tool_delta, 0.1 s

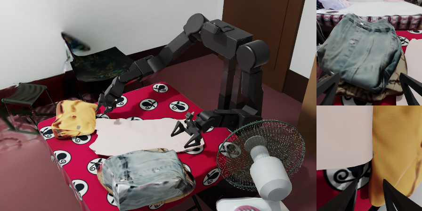R -323 1179 1663, -58 81 -5, -81 -58 -6, 41. L 97 1080 1297, -78 33 -53, -56 2 83, 99. Camera 1230, 0 56 83, 100 0 0

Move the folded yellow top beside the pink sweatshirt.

R495500515501499500499
